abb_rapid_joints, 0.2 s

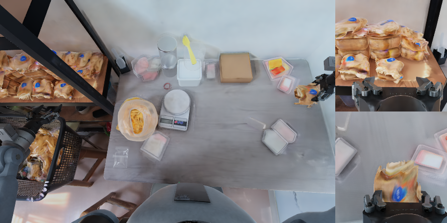R joints -142 -32 89 51 20 2 -73, 513 -572 87, -2 1 -100, 98 -18 -2, 69. L joints 133 -31 -94 -100 -72 18 16, 419 629 198, 86 3 -50, 3 -100 -1, 91. Camera 155 11 873, 33 11 -94, 4 -99 -10
T_ROB_R: MoveAbsJ [-142.5,-31.6,89.0,51.0,20.1,1.8,-72.8], vmax, fine, tool0;
T_ROB_R: g_MoveTo 68.8;
T_ROB_L: MoveAbsJ [133.0,-30.7,-93.9,-99.7,-71.5,17.9,16.5], vmax, fine, tool0;
T_ROB_L: g_MoveTo 91.2;

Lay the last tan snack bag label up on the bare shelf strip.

T_ROB_R: MoveAbsJ [-136.6,-29.9,89.1,56.9,18.6,-1.3,-76.9], vmax, fine, tool0;
T_ROB_R: g_MoveTo 27.7;
T_ROB_L: MoveAbsJ [134.8,-34.4,-96.4,-100.6,-67.4,13.7,25.2], vmax, fine, tool0;
T_ROB_L: g_MoveTo 91.4;
